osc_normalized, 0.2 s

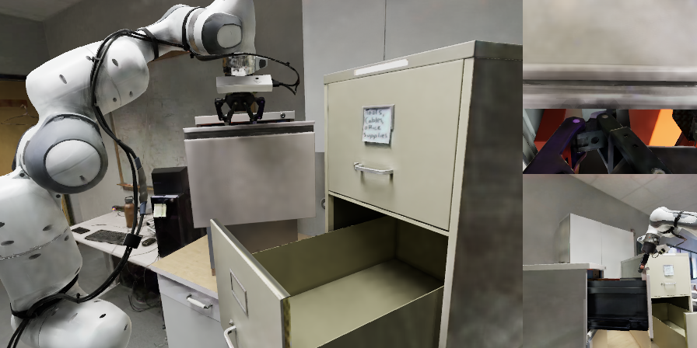R 497 -56 632, 28 27 -92, -63 77 3, 55. Camera -173 -577 675, 81 55 -21, 55 -83 -6

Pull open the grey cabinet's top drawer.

[-0.110, -0.093, -0.002, 0.001, -0.003, -0.010, -0.32]
